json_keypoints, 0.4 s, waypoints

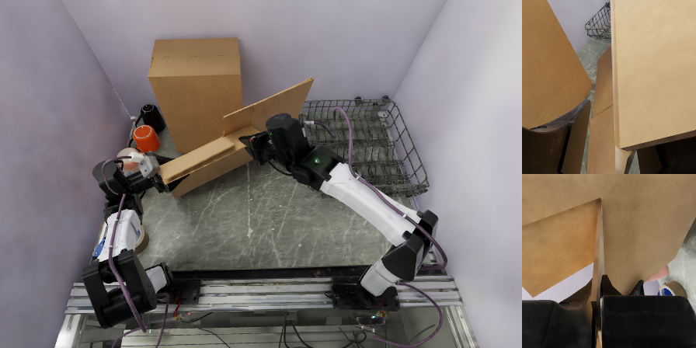R 327 66 358, 76 49 -42, -35 -23 -91, 3. L 302 257 253, 54 -84 2, -81 -52 -27, 45. Camera -178 9 956, 55 2 -83, 3 -100 0
{"right": {"points": [235.7, 7.2, 408.1, 331.5, 68.7, 368.3, 323.5, 63.3, 347.5]}, "left": {"points": [237.9, 357.9, 251.2, 276.0, 239.8, 244.4, 328.5, 273.5, 262.2]}}

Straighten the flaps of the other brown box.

{"right": {"points": [250.1, -13.5, 428.7, 344.5, 48.7, 387.3, 337.2, 44.5, 369.1]}, "left": {"points": [237.1, 357.7, 248.2, 274.3, 239.0, 244.5, 328.8, 274.0, 256.8]}}
